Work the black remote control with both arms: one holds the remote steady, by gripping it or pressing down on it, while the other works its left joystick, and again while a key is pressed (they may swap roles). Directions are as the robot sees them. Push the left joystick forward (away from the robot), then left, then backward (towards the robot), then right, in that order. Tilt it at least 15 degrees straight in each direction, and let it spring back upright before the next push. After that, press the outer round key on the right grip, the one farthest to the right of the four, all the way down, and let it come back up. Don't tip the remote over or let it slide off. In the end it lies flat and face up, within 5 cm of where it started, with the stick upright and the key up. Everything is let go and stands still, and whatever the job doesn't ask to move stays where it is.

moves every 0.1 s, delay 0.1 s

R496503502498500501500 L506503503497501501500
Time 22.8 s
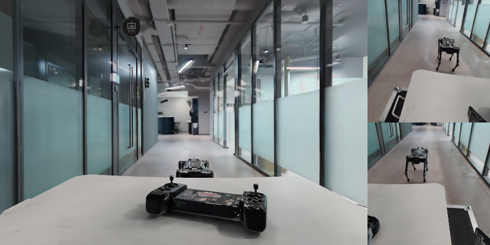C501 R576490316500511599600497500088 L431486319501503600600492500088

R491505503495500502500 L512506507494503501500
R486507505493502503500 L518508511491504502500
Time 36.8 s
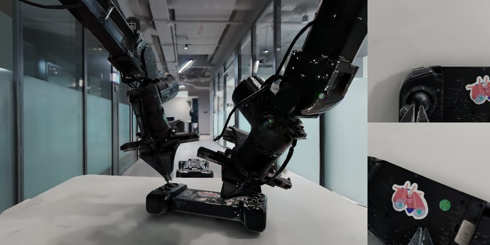C501 R520536356466574558593536508000 L495531369526593524592483466004

R504511490495500498500 L507500498
R505511491496500498500 L513500495
R504511491496500498500 L517500498
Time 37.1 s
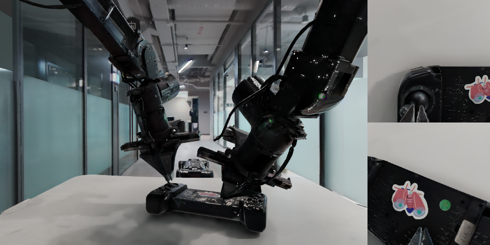C501 R520536356466574558593536508000 L497531369526594524592483465004

R504511491495500497500 L517501503
R504511491495500497500 L509501513
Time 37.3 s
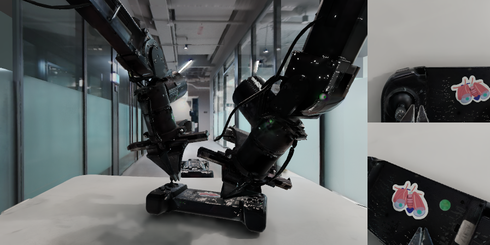C501 R520536356466574558593536508000 L501531369525594524592484465004

R504511490495500497500 L502501518
R504511490496500498500 L494502516
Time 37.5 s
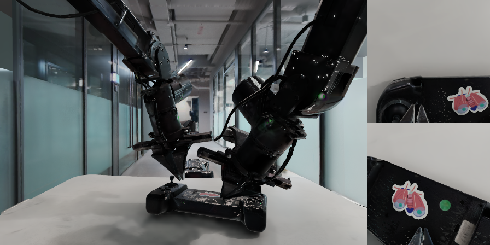C501 R520536356466574558593536508000 L502531372525594525593484466004

R504511490495500498500 L489502511
R504511490495500498500 L492500500
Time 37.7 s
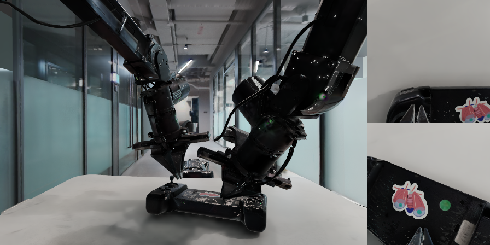C501 R520536356466574559593536508000 L499532375524594525593485467004

R504511491495500497500 L496499493
R504511491495500497500 L501498492
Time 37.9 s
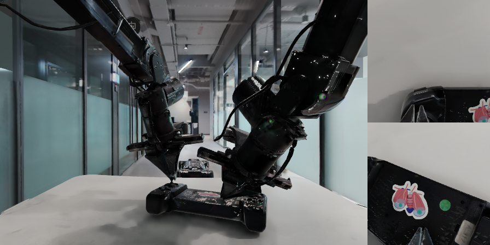C501 R520536356466574558593536508000 L496533374523594524593485468004

R505511490495500497500 L502495494501502498500
R504511490495500498500 L502496493501502498500
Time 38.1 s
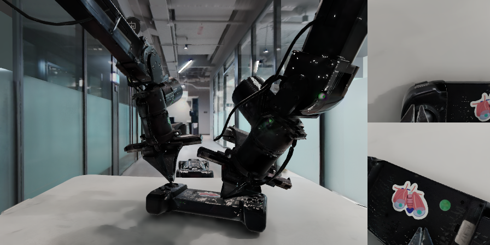C501 R520536356466574558593536508000 L496533373524594524593485467004

R504511490495500498500 L502496491
R504511490496500498500 L503496494
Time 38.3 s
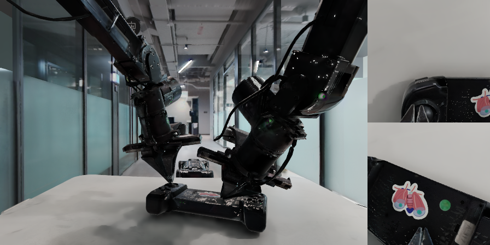C501 R520536356466574558593536508000 L495533371524594524593485467004

R505511491496500498500 L503495495
R505511491495500497500 L502496493
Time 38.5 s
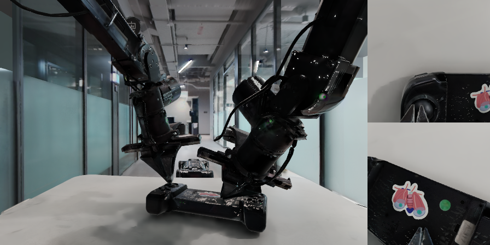C501 R520536356466574559593536508000 L495532371524594524593485467004

R504511491495500497500 L502496493
R505511490495500497500 L503496495
